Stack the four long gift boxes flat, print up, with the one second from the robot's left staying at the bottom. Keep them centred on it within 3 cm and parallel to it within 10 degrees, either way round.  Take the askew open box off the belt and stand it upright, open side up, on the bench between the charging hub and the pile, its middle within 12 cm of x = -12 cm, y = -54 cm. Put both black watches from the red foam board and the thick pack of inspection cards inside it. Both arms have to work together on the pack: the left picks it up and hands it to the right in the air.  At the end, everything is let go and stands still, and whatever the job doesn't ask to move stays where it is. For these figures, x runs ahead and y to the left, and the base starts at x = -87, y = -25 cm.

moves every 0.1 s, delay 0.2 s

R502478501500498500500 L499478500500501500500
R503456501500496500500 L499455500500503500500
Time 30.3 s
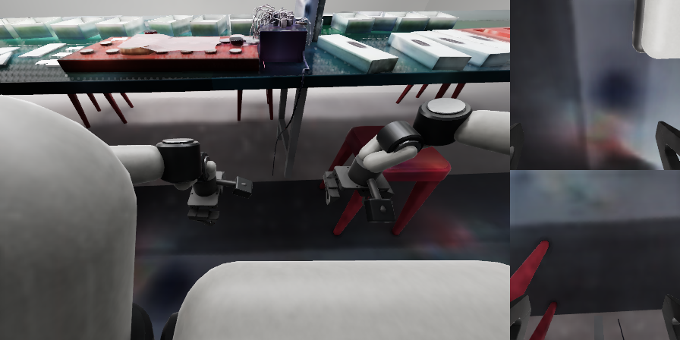C546 R558605320497600499400497501089e619528265 L471615322500600501498501400089e416526266

R507444506502496499500 L499441503501504500500
R509444507502496498500 L498441504502504500500e506458476
R509446506501496498500 L496445502501504500500e507460474
R508445508502496499500 L494441506502504500500
R507445510502495499500 L492441509502504500500
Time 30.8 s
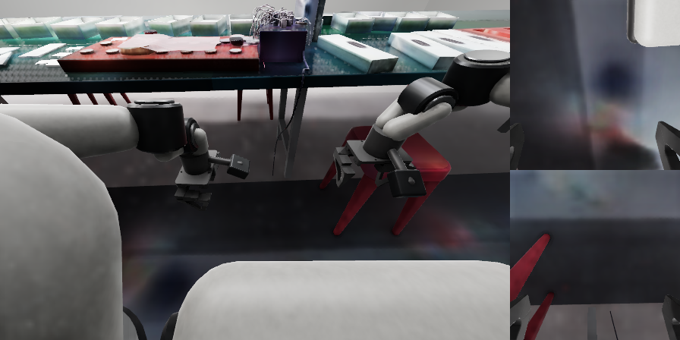C546 R560579321497600497400497494089e617517263 L469589322500600500492500400089e417513257

R506446510502495499500e488477502 L493445506500504500500
R505446511502495500500e484473503 L492447507500503500500
R505443513502494499500 L492446509501503500500e509481485
R504441516503494499500 L490447510500504500500e509483488
R505438517504494498500 L490444512501504501500
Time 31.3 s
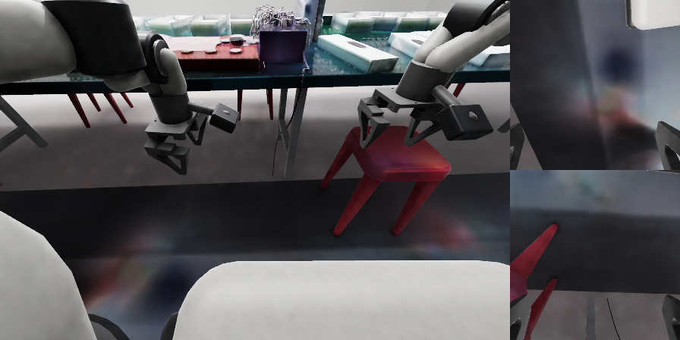C546 R564556325496600496401496489089e610505262 L465565325501600500488500401089e419503250

R503431520506493498500e446442502 L493446513501505500500
R501432521512497496500e467452501 L492450512500505500500
R496455513506496497500 L495467507
R498481503497495499500 L501483502
R503480507499498499500 L497475506500503500500
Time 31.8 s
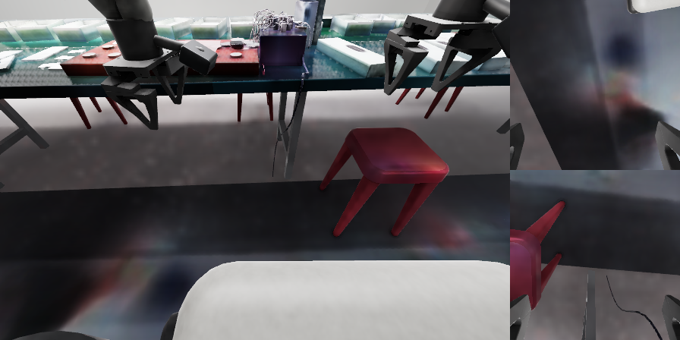C545 R566532337498600505401499483089e594487268 L458543336500600501484501401089e421496251

R504480506500498499500 L497478506
R501482504499497500500 L497483506e503468501
R503493501496496500500 L502494500e502468501
R505480506500498499500 L497472508500503500500
R504477506500498500500 L498466511502503500500
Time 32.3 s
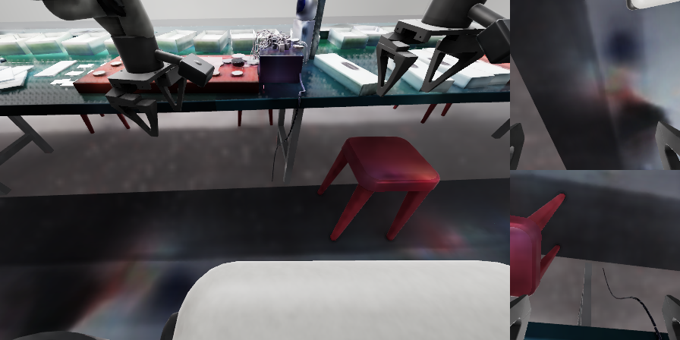C546 R574541335499600501401499483089e600490267 L463553336500600498478498402089e425497253

R503481504499496500500 L499481505
R506477508501499499500 L496477507500502500500
R505482506499499499500 L496479507
R503483505497496500500 L497483506
R503475509502498499500 L495475509500503500500
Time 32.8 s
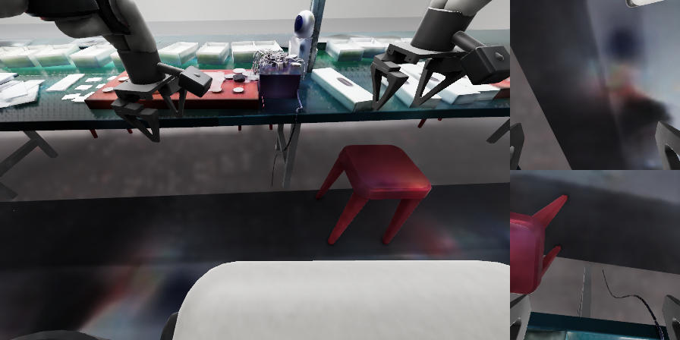C546 R568538338499600503402499480089e597489271 L452549338500600501479501402089e419492252

R504480507500498499500 L496479507499503500500
R503485504499497500500 L498483506
R503492501496495500500 L504494499
R505481508500499499500 L496480508499503500500
R504479508501499499500 L495478510e503468508
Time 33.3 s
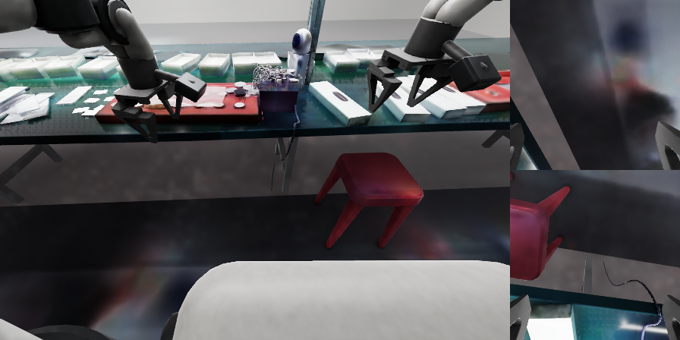C546 R566548341499600502403499477089e596496274 L447559339500600500478500402089e416497254

R502482506500498500500 L497483507e503468506
R501494501496495501500 L504491501
R504482507500499499500 L499472512502504500500
R504479508501499499500 L497476510501503500500
R502481506501498499500 L497485506
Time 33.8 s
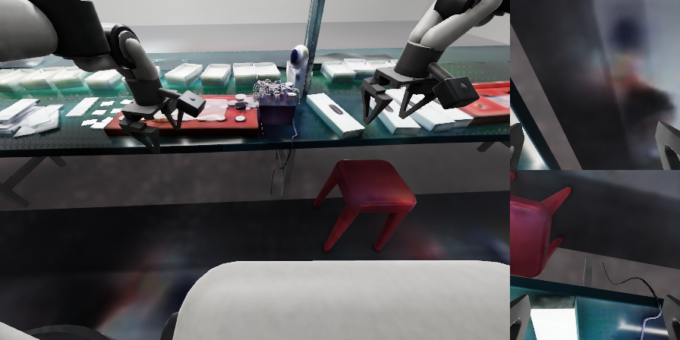C546 R570558341500600502403500476089e601507274 L446569339500600500476500403089e418502253

R500494500498497500500 L502495500
R502500499495495500500 L503498499
R503481510501499499500e502480509 L496481511500503500500e499472512
R503480510501498499500 L496481510e499469513
R501484507 L497483508e497469510
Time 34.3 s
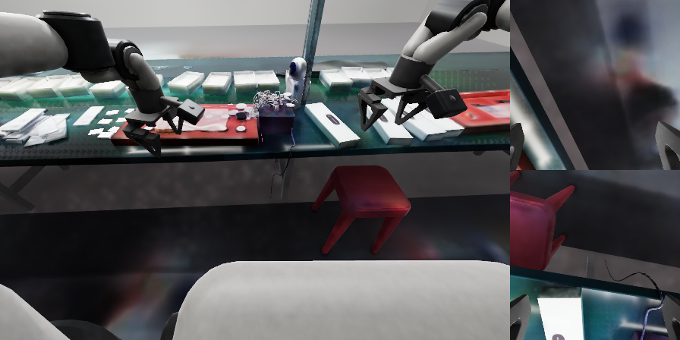C546 R574564346500600501403501476089e605511280 L448575345499600499473499404089e421503260

R501496501498497500500 L504491502e495472508
R502502498496497500500 L502497500e494474509
R501498500497497500500 L503499499e494475510
R501495501497496501500 L502497500e495475510
R505478512498495501500e476435506 L493481512501501500500e496480509
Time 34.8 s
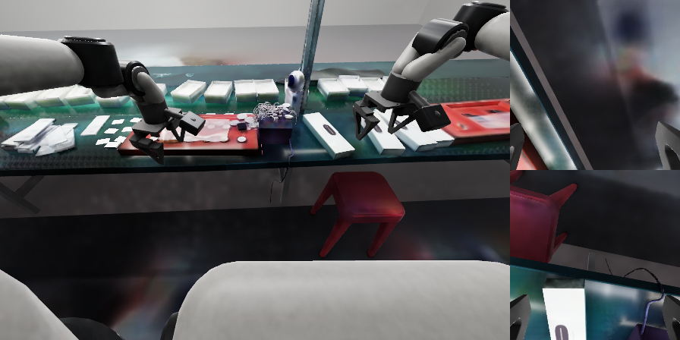C546 R571571353501600501404501473089e602515288 L442582350499600499474499403089e418504267

R509463523498493501500e455421511 L482469521500502500500e497487510
R515440537500492500500e445424514 L475463528500503500500e499493512
R519436536502494499500e453437511 L486484515e498496510
R518440530502495499500e462451508 L496503502
R513451522501496498500e471466505 L501514495
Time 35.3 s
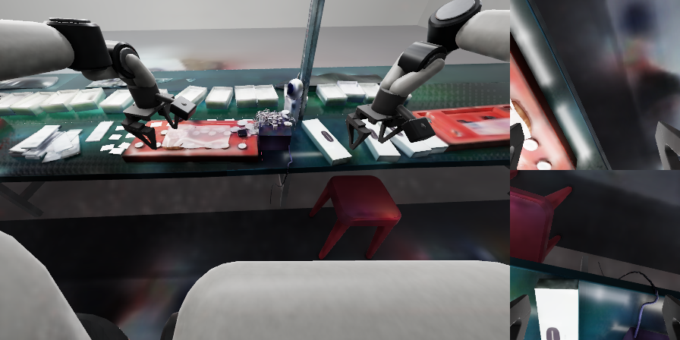C546 R573574349498600499405498470089e596510281 L437573353500600502470502405089e418506263

R507464514501497498500e480478504 L501511497
R500476508e490488502 L500508498
R496492503 L500508499
R498502500 L500506500
R499503499 L500503500
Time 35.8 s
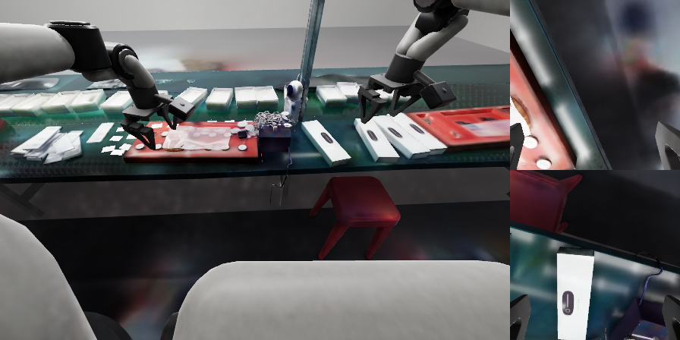C545 R576563360500600502406501465089e591502289 L437576355500600500472500404089e420506267

R499503499
R499503499
R499502500
hold
hold
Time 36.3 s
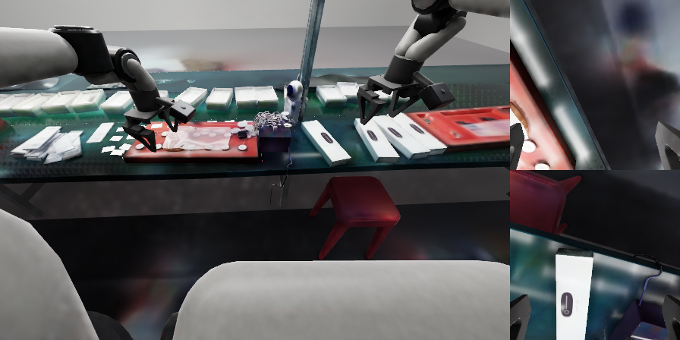C545 R576564360500600501407501464089e591502289 L437577355499600500471499404089e420507267

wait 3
B504496500
B507493499
B511490498
B513487498
B514487498
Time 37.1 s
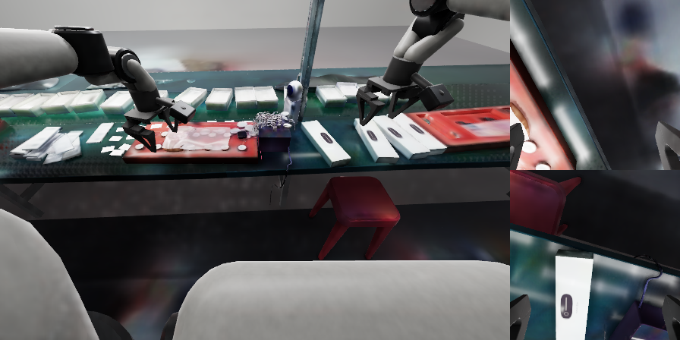C545 R576565360500600500407500464089e592503290 L438577355499600500471500404089e421507268

B514487498
B514487498
B514487498
B514486498
B514486498
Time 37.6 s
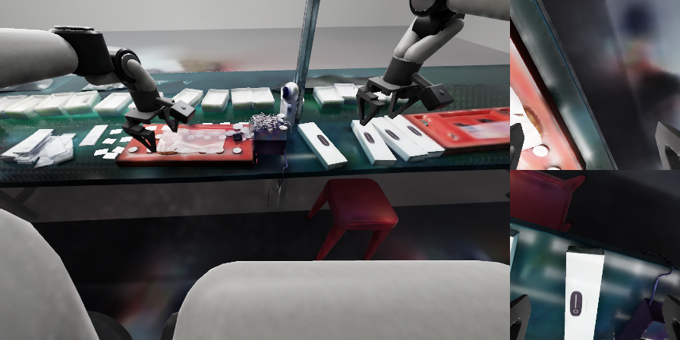C546 R579568355500600500406501465089e593506285 L440581351499600500471500404089e422510263

B514486498
B514487498
B514487498
B514487498
B514486497
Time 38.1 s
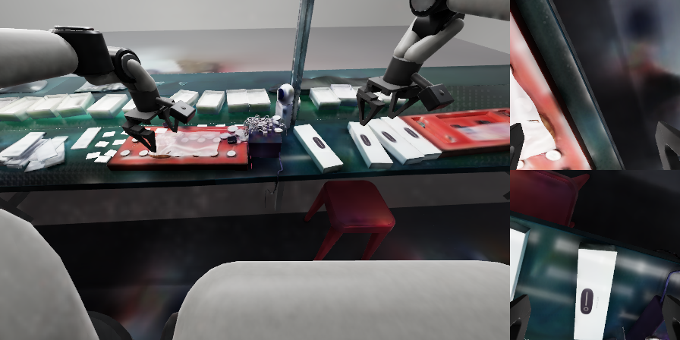C545 R581564360500600500406501465089e595502290 L442576357499600500470500404089e424506269

B514486497
B514486497
B514487498
B514487498
B514487498
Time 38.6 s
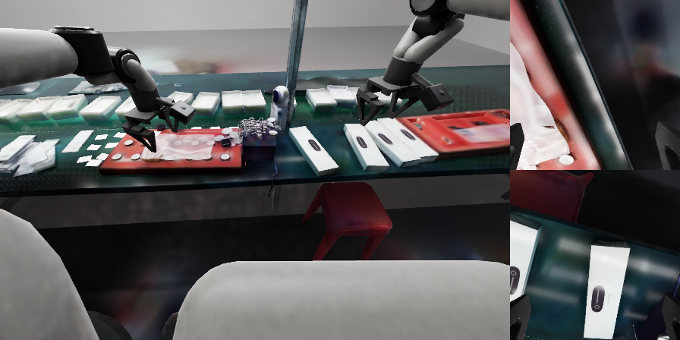C546 R579567357500600500406501466089e592505287 L440579355499600500469500405089e421509268

B514487498
B514486498
B514486498
B514486497
B514487497
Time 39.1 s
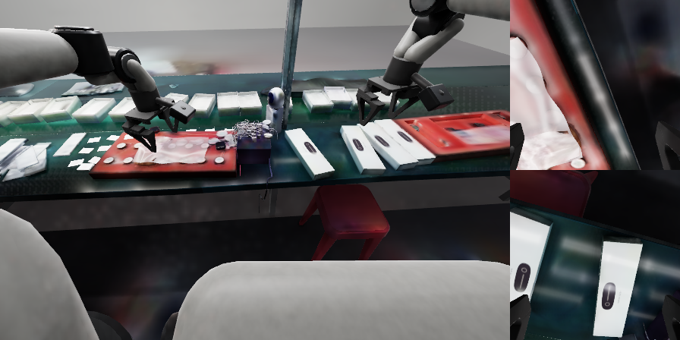C546 R577566358500600500406501466089e591504288 L439579355499600500470500405089e420508267

B514487498
B513487498
B513487498
B513486497
B514487498
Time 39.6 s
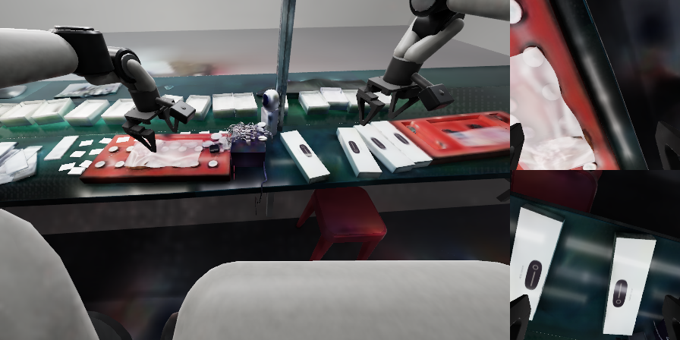C546 R578566357500600500406501466089e591504287 L439579355499600500470500405089e420508268

B514486498
B514487498
B514487498
B514487497
B514487497
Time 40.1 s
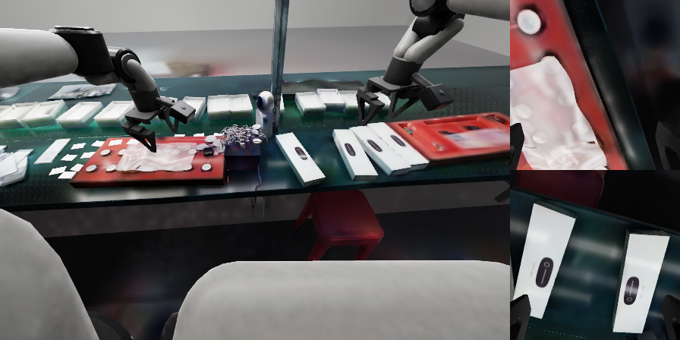C546 R577567357500600500406501465089e591505287 L438580354499600500471500404089e420509266

B514486498
B514486498
B514486498
B514486498
B514487498
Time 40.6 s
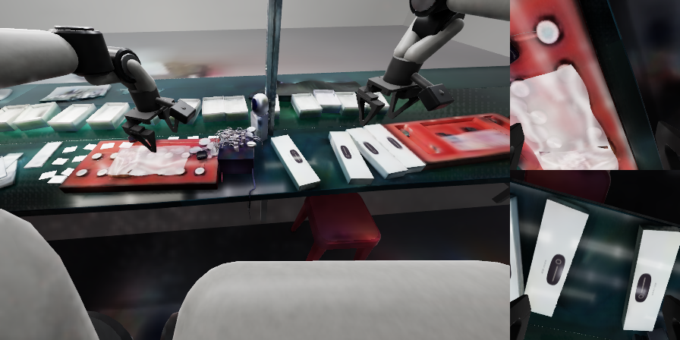C546 R577565359500600500406501466089e590503288 L438578357499600500470500405089e419507269

B514487497
B514487497
B514487498
B514487498
B514487498
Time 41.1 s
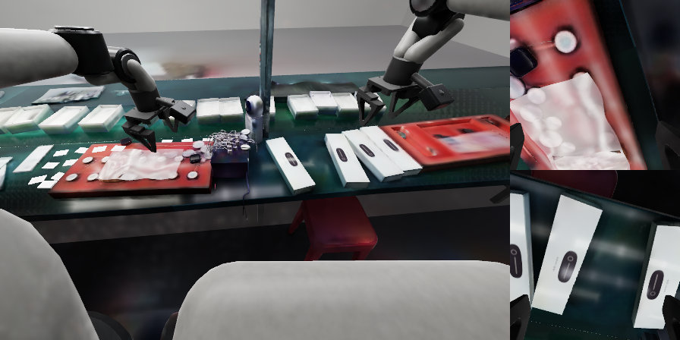C545 R578569362500600500406501466089e592507292 L440581359499600500470500405089e421511272

B514486498
B514486498
B514486497
B514486497
B514487498
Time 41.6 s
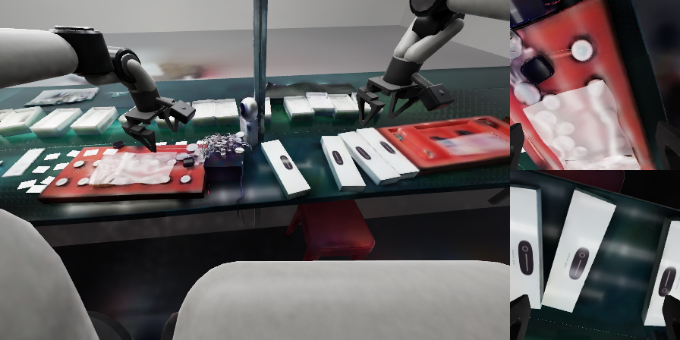C545 R576564361500600500406501466089e590502291 L438576359499600500470500405089e419506271

B514487498
B514487498
B514487498
B514487498
B514487498
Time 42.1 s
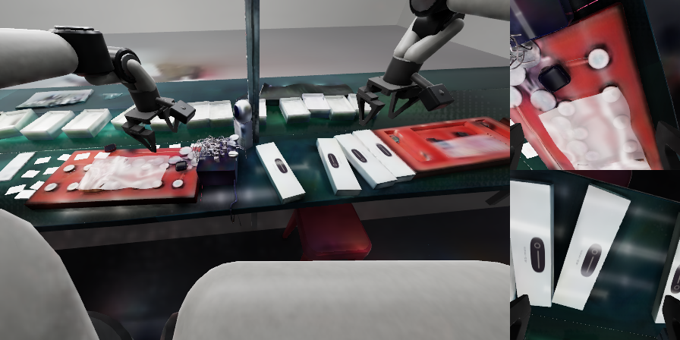C546 R580565362500600500406501467089e593503292 L441578361499600500469500405089e422507274

B514486498
B514486497
B514486497
B514487498
B514487498
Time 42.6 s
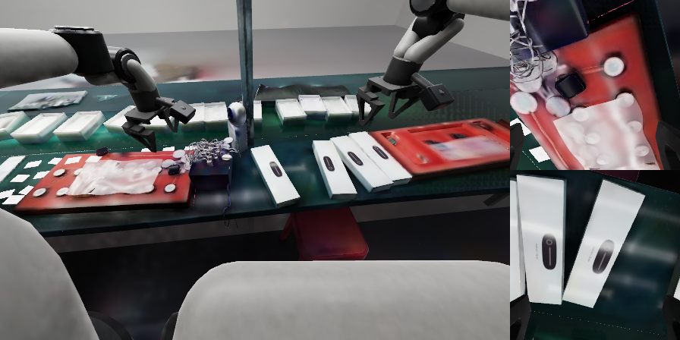C546 R576565359500600500406501466089e589503289 L438578358499600500469500405089e418507270

B514487498
B514487498
B514486497
B514486497
B514486498
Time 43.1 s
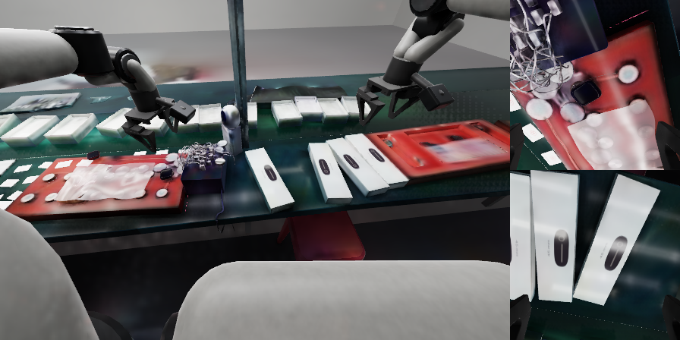C546 R577567359500600500406501465089e591505289 L438580355499600500470500404089e420509268

B514487498
B514487498
B514487498
B514487498
B514487497
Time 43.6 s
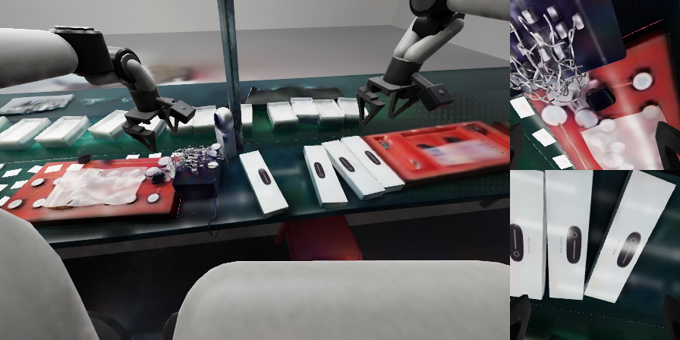C546 R578569358500600500406501466089e592507287 L440581355499600500470500405089e421511268

B514487498
B514487498
B514486498
B514486498
B514486498
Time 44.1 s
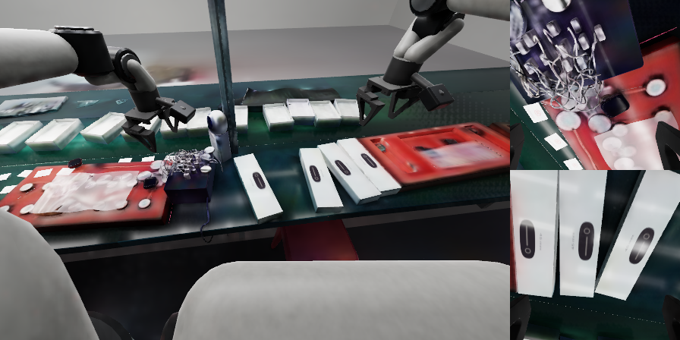C546 R579567358500600500406501466089e593505288 L441579355499600500470500405089e422509268

B514487497
B514487497
B514487498
B514487498
B510490498
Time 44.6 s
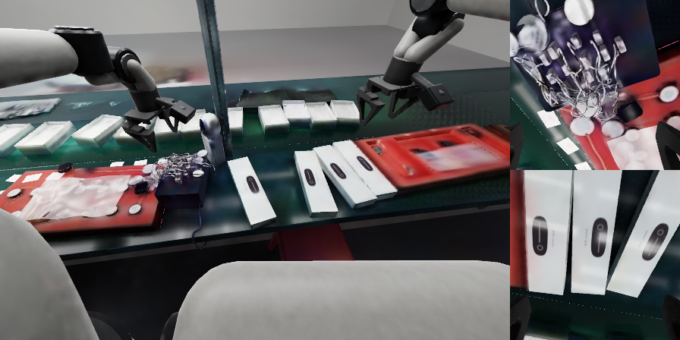C546 R577565357500600500406501465089e592503287 L439578354499600500470500404089e421507266

B507493499
hold
hold
hold
hold
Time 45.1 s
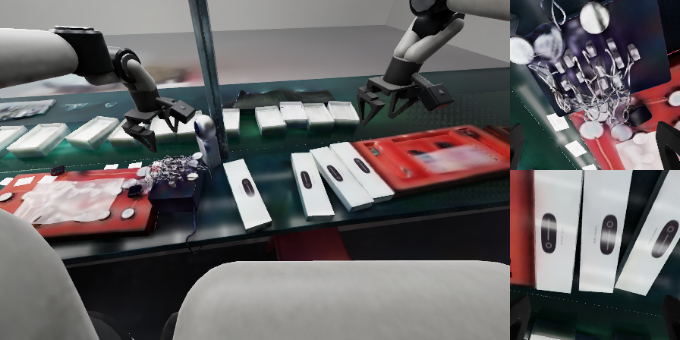C546 R576566355500600500406501466089e590505285 L437578352499600500470500405089e418508264

hold
R499509504501500501500e501504503
R495535516504499502500e502517510
R490568528507499503500e504533517
R484591530508501504500e503546521
R481597524507505504500e503551519
R483583516506507504500e502545513
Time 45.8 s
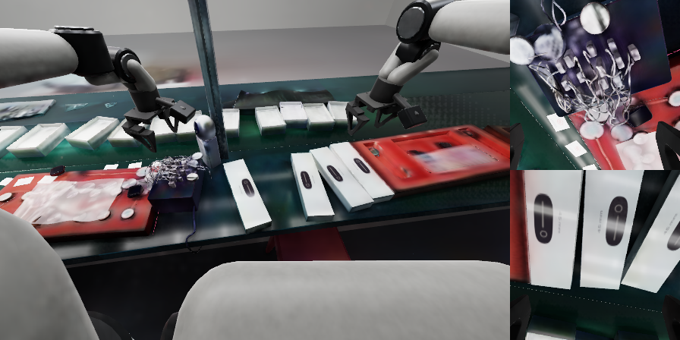C546 R572593365497599511406501467089e591515289 L437578352499600500470500405089e418508264

R488553509504506503500e500530507
R494520504502503501500e500512503
R498500504
R498495505
R499497503
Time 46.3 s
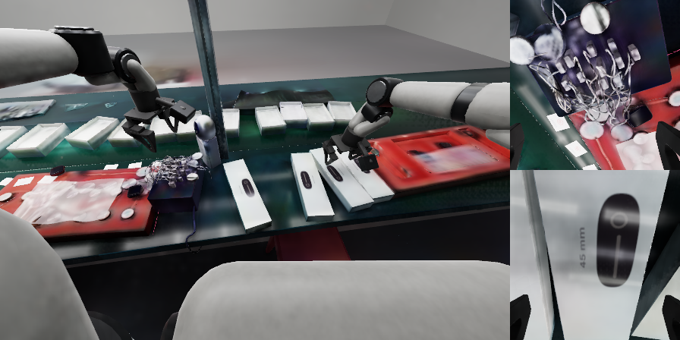C546 R569612368496599515404500473089e592528293 L437578352499600500470500405089e418508264

R498497503
R498497503
R499498502
R499498502
R500498501
R499498501
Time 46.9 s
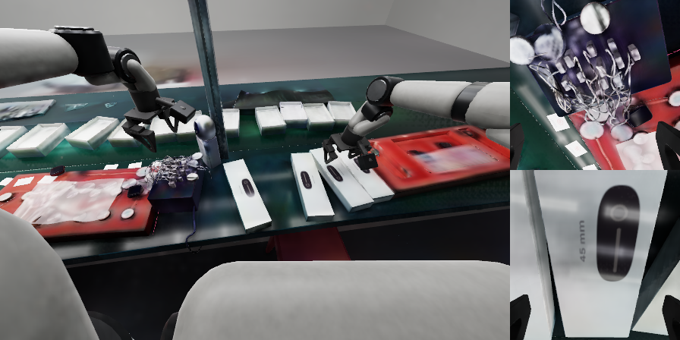C546 R569612368496599516404500473089e592528293 L437578352499600500470500405089e418508264

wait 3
R499503500
R499505500
R499507500
R501508499
R501509499
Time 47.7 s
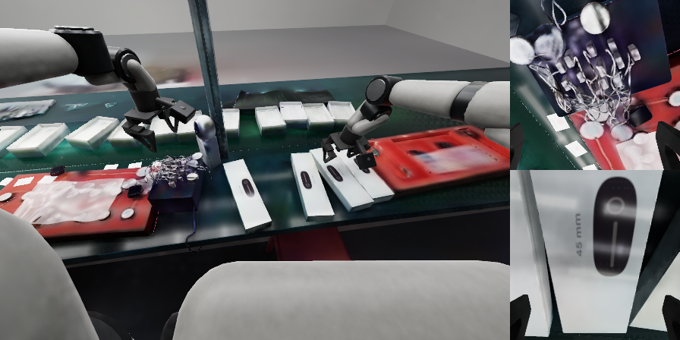C546 R567612369495598517404500473089e591528293 L437578352499600500470500405089e418508264

R502508499
R501507499
R501507499
R501507499
R501507499
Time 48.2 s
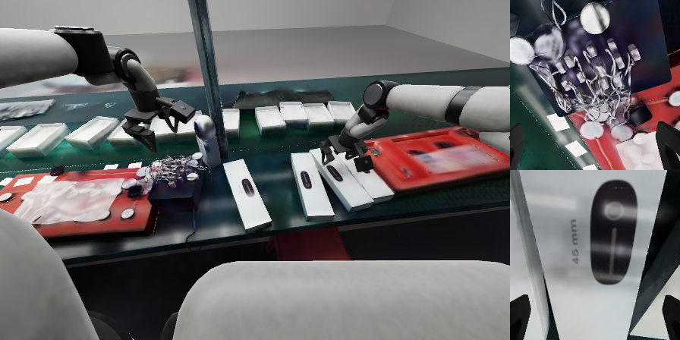C546 R567615369495598517404500473089e591530294 L437578352499600500470500405089e418508264

R501507499
R501507499
R501507499
R501507499
R500507499
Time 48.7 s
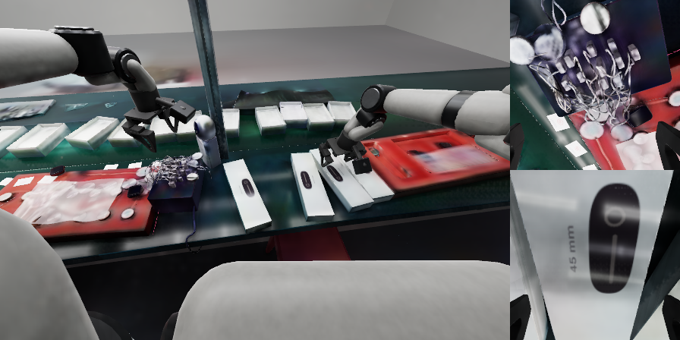C546 R567617369496598517404500473089e591531294 L437578352499600500470500405089e418508264

R501505499
R502503499
R502501499
R501501499
R501501499
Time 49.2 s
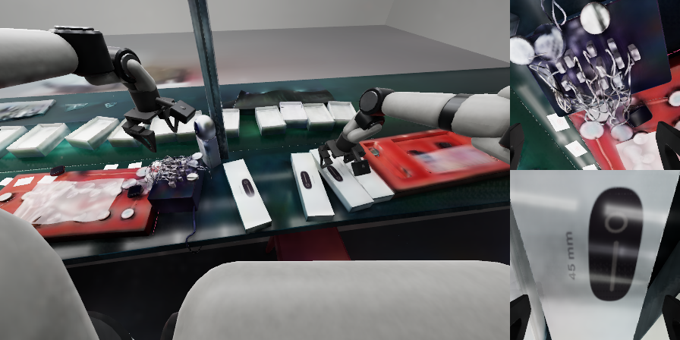C546 R567619369496598517404500473089e590532294 L437578352499600500470500405089e418508264

R501501499
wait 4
R500502499
R500504499
R500504500
R500504500
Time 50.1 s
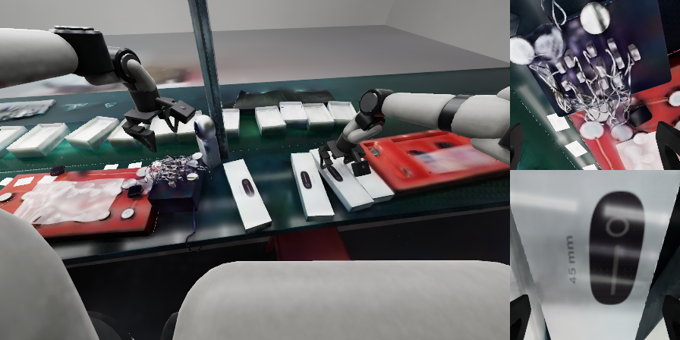C546 R567620369496599517404500473089e590532294 L437578352499600500470500405089e418508264

R499503500
R499504500
R499504500
R499504500
R499504500
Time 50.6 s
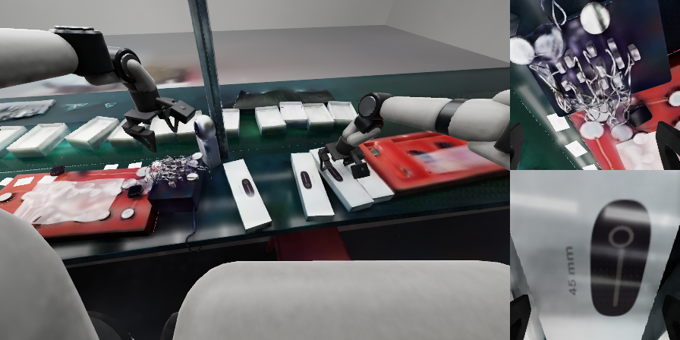C546 R568622369496599516404500473089e590534295 L437578352499600500470500405089e418508264

R499504501
R499504500
R499504500
R499502500
hold
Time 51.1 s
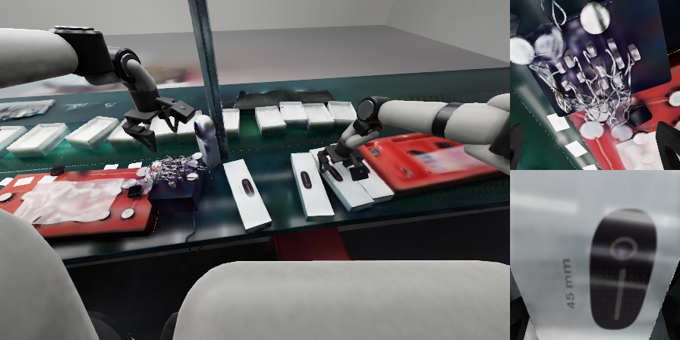C546 R568624369496599516404500473089e590535295 L437578352499600500470500405089e418508264

hold
hold
hold
R500498500500500500477
R500498500500500500477
R499498500500500500487
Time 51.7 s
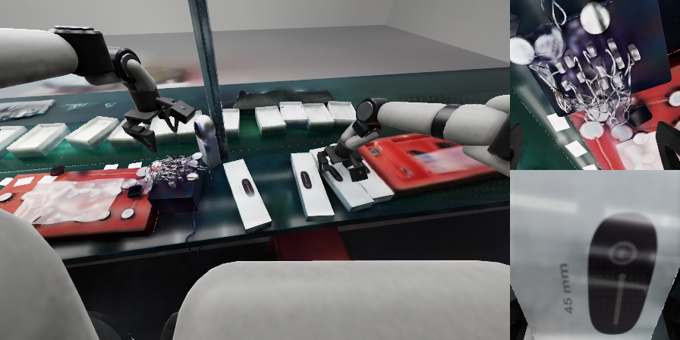C546 R568625369496599517404501473078e590535295 L437578352499600500470500405089e418508264

R499498500500500500488
R500494500500500500488
R501490500500500500488
R503485500
R503479502
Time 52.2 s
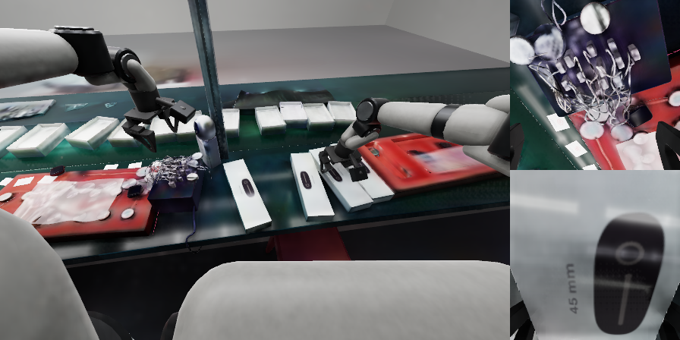C546 R567624369495599516404500473078e590534295 L437578352499600500470500405089e418508264

R503474501
R503471500
R493462487500508499490
R484454474500516499490
R490467483501510499490
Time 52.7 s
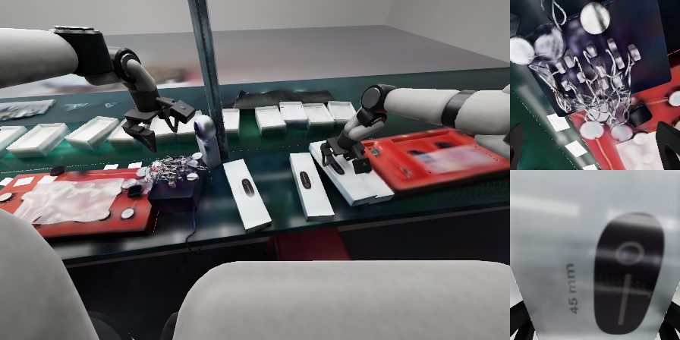C546 R564611365496599515402499481078e592528292 L437578352499600500470500405089e418508264

R503483500502503499490
R509495504
R505499501
R503498500
R503498500
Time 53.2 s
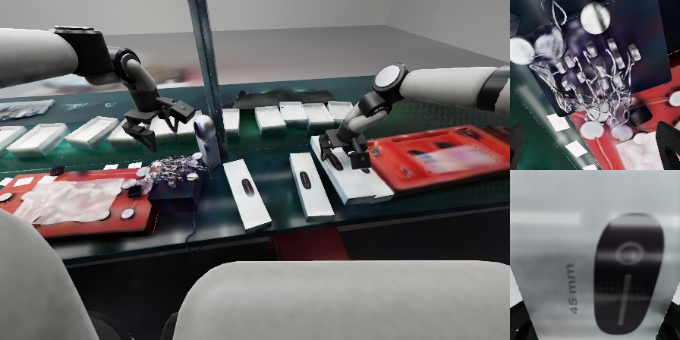C546 R562605362497599517401499486078e595521288 L437578352499600500470500405089e418508264

R503498501
hold
hold
hold
hold
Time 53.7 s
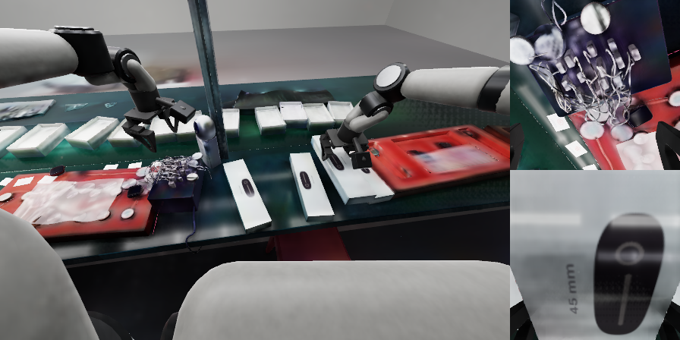C546 R563605363497599517401500486078e594522289 L437578352499600500470500405089e418508264

R487507501501502500490e496503504
R459523501501505500490e489512512
R436535496500507500490e482519518
R435533487497504501490e482519517
R466515490e490509509
R494501500
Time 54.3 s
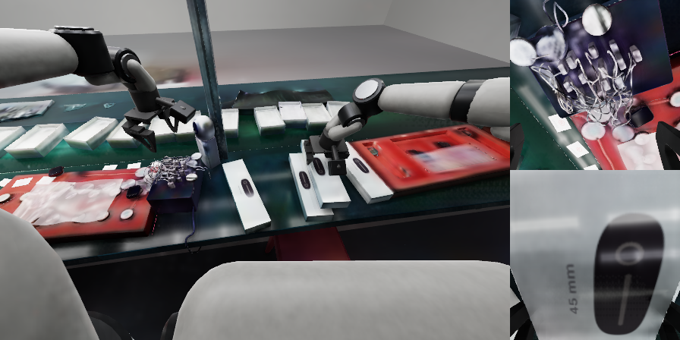C546 R543617361499599517400500494078e591525292 L437578352499600500470500405089e418508264

R500498502
R499498501
R499498501
R499498501
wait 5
R500499500500500500514
R500499500500500500512
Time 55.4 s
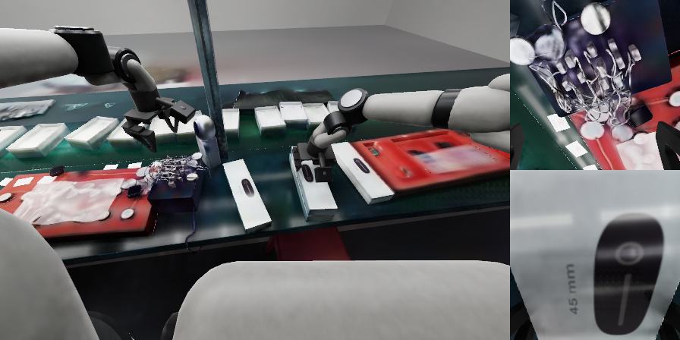C546 R543617361499599517400500495078e589527294 L437578352499600500470500405089e418508264

R500492500500500500510
R500487499
R500476499
R502468499
R517459500507494500500
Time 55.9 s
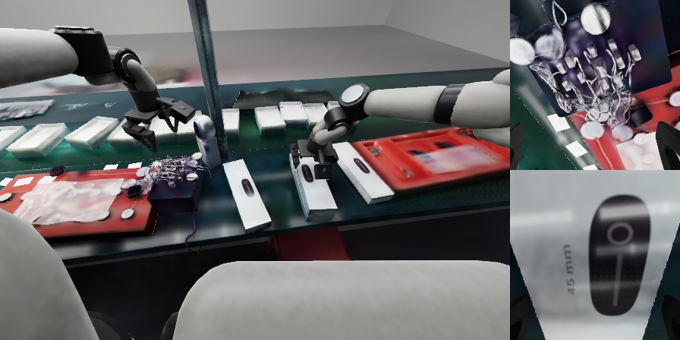C546 R543610362499599517400499497088e591523291 L437578352499600500470500405089e418508264

R534454502514490501500
R530472500509494500500
R517492499
R500502496
R497503496
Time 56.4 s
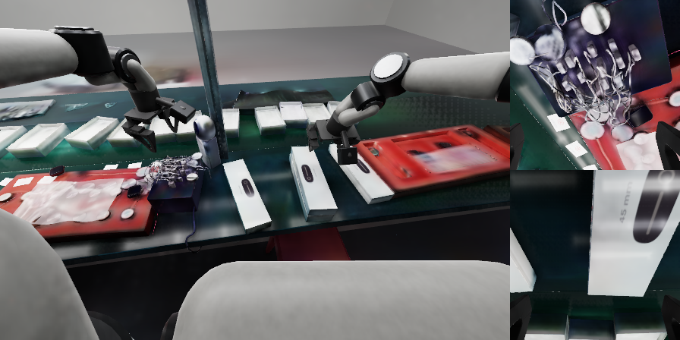C546 R553595364497595530400500490088e596515284 L437578352499600500470500405089e418508264

R497502496
R498503496
R499502496
R499501498
hold
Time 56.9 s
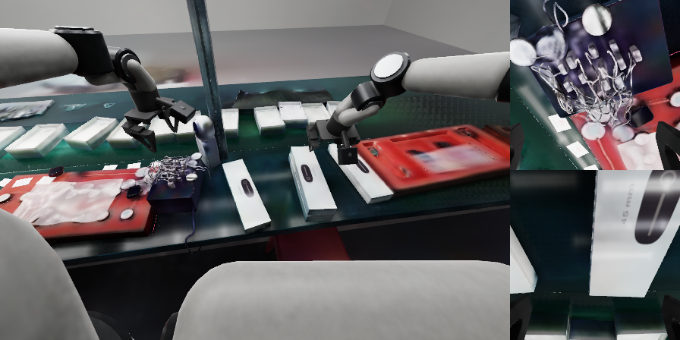C546 R551596363496596529401499489088e596515284 L437578352499600500470500405089e418508264

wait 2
R507503499e502498497
R525511496502502498500e508496490
R549521490505503497500e515493478
R569525482508503497500e521490467
R575525472509501498500e523488459
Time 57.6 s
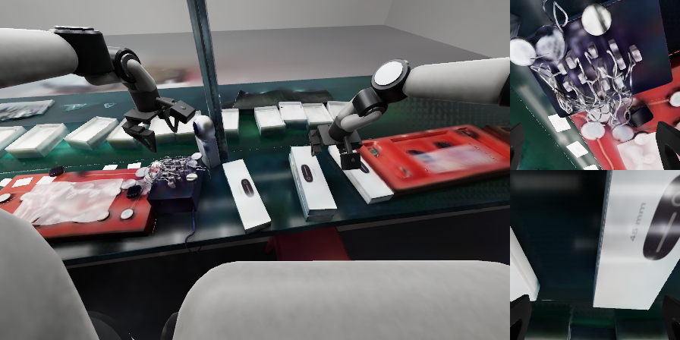C546 R562604359499595532401503488088e600514278 L437578352499600500470500405089e418508264

R570521461508498500500e521487455
R557518452506495502500e517488454
R542513450505494504500e513490457
R525507458504494505500e509492465
R513501474503496504500e505494477
